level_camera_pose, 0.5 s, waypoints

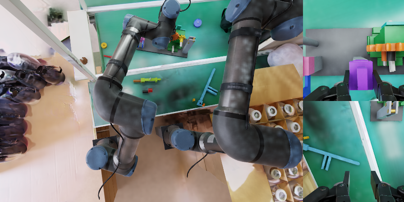R 464 616 411, -1 100 0, 13 0 99, 33. L 141 812 557, 4 96 27, 99 0 -13, 34. Camera 994, 8 99 15, 100 -8 0
R616654353499600500513500599033 L535703389504596527599500487034

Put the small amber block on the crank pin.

L535704387504596526599500487000
